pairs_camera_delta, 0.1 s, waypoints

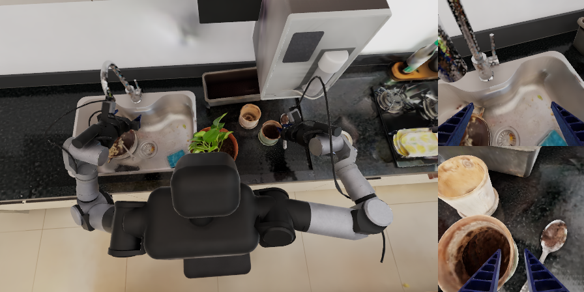R 293 -92 1043, -39 -35 85, 87 -44 22, 31. L -388 -140 946, 18 -59 78, 98 21 -6, 103. Camera 1058, 0 -31 -95

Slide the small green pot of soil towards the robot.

R: position x=-1 y=-1 z=+4 rotation rx=+0.7 ry=+0.5 rz=+0.1 grip=-1
